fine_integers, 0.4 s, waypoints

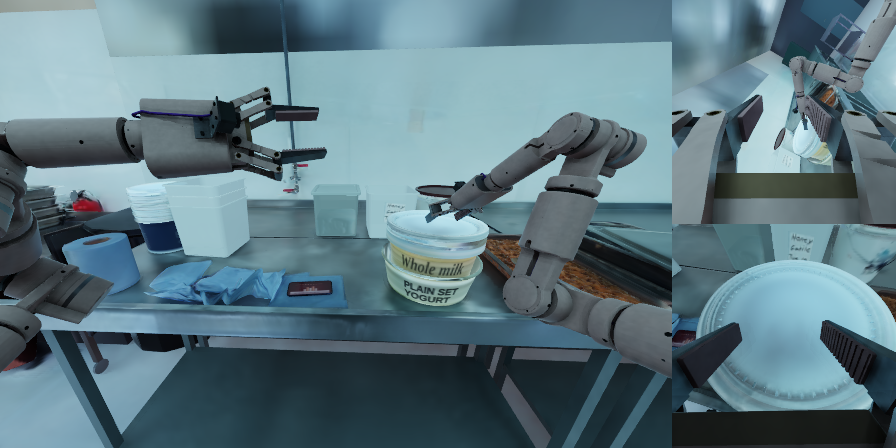R 656 -291 252, 74 16 -65, 21 -98 0, 81. L 378 32 466, 30 -95 4, -43 -18 -88, 50. Base. Head 0 19. Camera 44 1 452, 94 1 -33, 0 -100 -1
65628,-29126,25172,-27617,-2872,-12689,8140,37757,3210,46598,8090,-19305,21719,4974,0,0,0,-2,3305

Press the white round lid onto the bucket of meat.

65634,-29126,25176,-27615,-2870,-12687,8140,37763,3202,46580,8073,-19289,21718,5005,-1851,655,0,0,3305
